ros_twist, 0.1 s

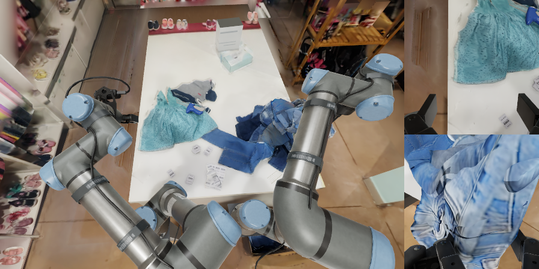R 302 -549 402, 0 0 -100, 53 -85 0, 57. L 375 293 400, 45 -3 -89, -2 -100 2, 87. Camera -100 -7 1069, 50 -3 -86, -7 -100 0

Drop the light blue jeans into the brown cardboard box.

right_twist: {linear: {x: -0.087, y: -0.063, z: 0.161}, angular: {x: 0.01, y: 0.02, z: -0.43}}
right_gripper: {position: 0.018}
left_twist: {linear: {x: 0.000, y: 0.000, z: 0.000}, angular: {x: 0.00, y: 0.00, z: 0.00}}
left_gripper: {position: 0.087}
